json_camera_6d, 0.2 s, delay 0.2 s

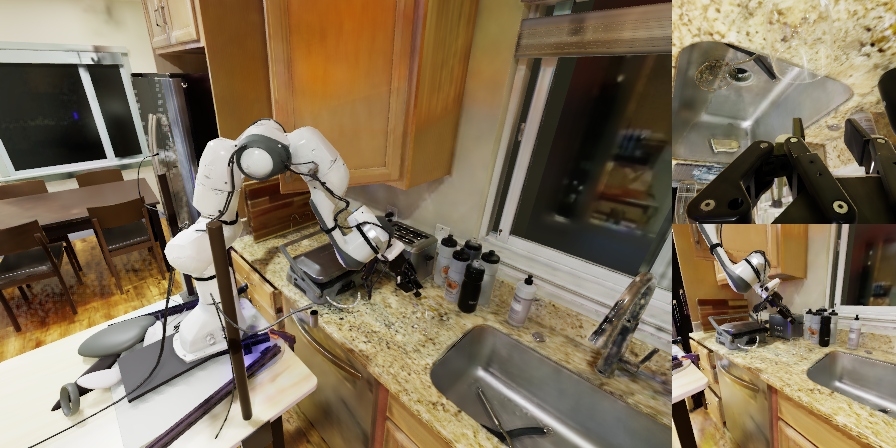R 275 221 1042, 63 76 17, 35 -47 81, 36. Camera 1089, 0 -90 -44
{"arm": {"position": [0.275, 0.221, 1.042], "rotation": [-0.697, 0.449, 0.559, 0.349, -0.469, 0.812], "gripper": 0.036}}

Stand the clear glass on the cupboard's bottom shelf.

{"arm": {"position": [0.288, 0.238, 1.065], "rotation": [-0.663, 0.448, 0.600, 0.371, -0.499, 0.783], "gripper": 0.036}}
